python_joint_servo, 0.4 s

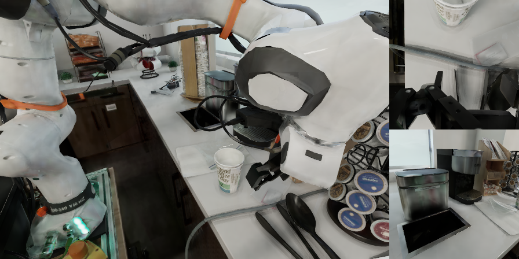R joints -20 16 -24 -106 25 106 41, 469 -314 143, 4 37 -93, 100 -9 1, 74. Camera 196 -546 480, 34 80 -49, 90 -43 -8
arm.servo_j([-0.341, 0.284, -0.418, -1.851, 0.442, 1.853, 0.714])
arm.gripper.move(0.074)

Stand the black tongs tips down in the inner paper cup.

arm.servo_j([-0.509, 0.602, -0.412, -1.559, 0.575, 1.783, 0.621])
